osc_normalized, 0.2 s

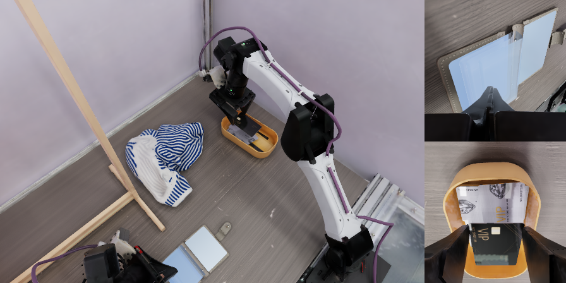R 470 -436 76, 16 0 -99, 6 -100 1, 53. L 286 7 31, 7 -67 -74, -7 -75 66, 0. Camera 148 6 759, 38 -39 -84, -71 -70 0

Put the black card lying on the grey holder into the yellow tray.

[-0.001, 0.001, 0.002, 0.000, 0.000, 0.000, -0.05, 0.000, 0.000, 0.000, 0.000, 0.000, 0.000, 0.99]
